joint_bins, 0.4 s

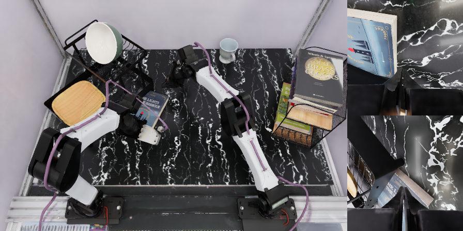R joints 27 155 141 -36 -23 49, 519 69 58, 34 62 -70, -8 -73 -68, 0. L joints -26 90 55 -42 4 83, 285 194 61, 18 -17 -97, -92 32 -22, 0. Camera -172 10 975, 50 1 -86, 1 -100 -1

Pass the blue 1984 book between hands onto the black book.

127 135 127 133 123 129 0 128 136 120 144 128 128 0
